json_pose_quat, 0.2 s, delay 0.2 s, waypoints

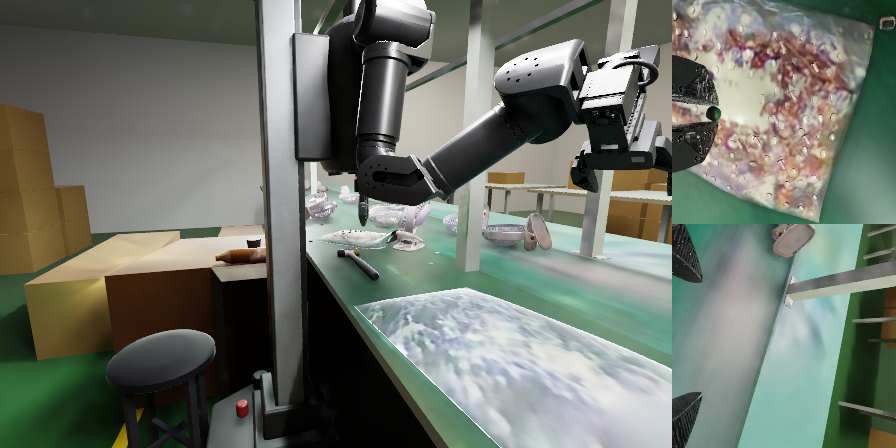R 378 -437 210, 75 32 -58, 39 -92 0, 92. L 125 253 57, 1 0 -100, 50 87 0, 13. Camera -282 -860 264, 26 95 -18, 96 -26 -1
{"right": {"position": [0.378, -0.437, 0.210], "rotation": [0.090, -0.871, -0.178, -0.450], "gripper": 0.092}, "left": {"position": [0.125, 0.253, 0.057], "rotation": [0.004, 0.259, 0.966, -0.001], "gripper": 0.013}}

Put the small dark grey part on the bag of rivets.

{"left": {"position": [0.122, 0.253, 0.035], "rotation": [0.000, 0.259, 0.966, -0.001], "gripper": 0.000}}
